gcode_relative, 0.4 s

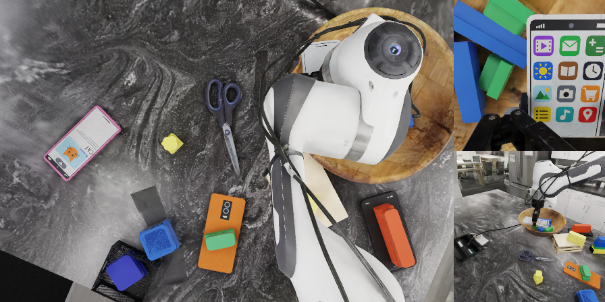R 665 47 116, 2 1 -100, -34 94 0, 76. Camera 499 204 972, -1 -1 -100, 25 -97 0

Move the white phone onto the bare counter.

G91 G1 X-6.1 Y46.5 Z-0.1 A0.1 B0.5 C6.8 S35.9
